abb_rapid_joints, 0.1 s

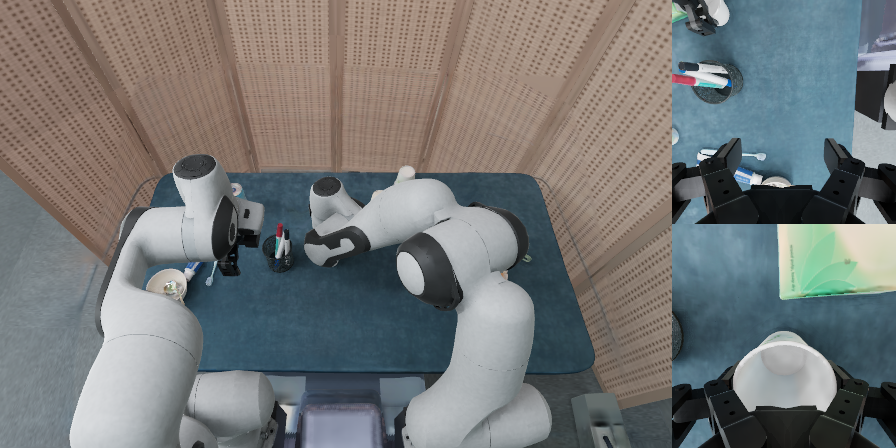R joints 9 27 22 -122 -18 147 -14, 485 48 58, 0 0 -100, 22 -98 0, 67. L joints 9 -42 -7 -154 -6 113 50, 328 251 310, 0 -1 -100, -100 0 0, 72. Camera -98 -4 1145, 53 3 -85, 4 -100 -1
T_ROB_R: MoveAbsJ [8.9,27.3,22.1,-122.4,-18.2,146.6,-13.7], vmax, fine, tool0;
T_ROB_R: g_MoveTo 66.9;
T_ROB_L: MoveAbsJ [8.5,-41.7,-7.3,-154.2,-5.7,112.8,50.5], vmax, fine, tool0;
T_ROB_L: g_MoveTo 72.5;

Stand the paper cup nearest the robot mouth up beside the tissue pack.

T_ROB_R: g_MoveTo 85.0;
